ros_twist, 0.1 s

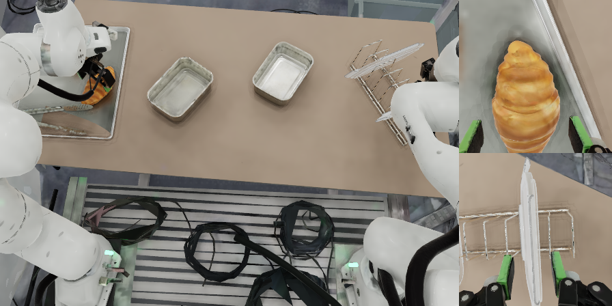R 405 -490 199, 29 -24 -93, -88 -45 -15, 36. L 487 424 34, 0 0 -100, -44 -90 0, 80. Camera -149 10 1114, 37 1 -93, 5 -100 1

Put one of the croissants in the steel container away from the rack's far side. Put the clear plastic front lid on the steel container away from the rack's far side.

right_twist: {linear: {x: 0.011, y: -0.008, z: -0.025}, angular: {x: 0.00, y: 0.00, z: 0.00}}
right_gripper: {position: 0.036}
left_twist: {linear: {x: 0.000, y: 0.004, z: -0.034}, angular: {x: 0.00, y: 0.00, z: 0.00}}
left_gripper: {position: 0.080}
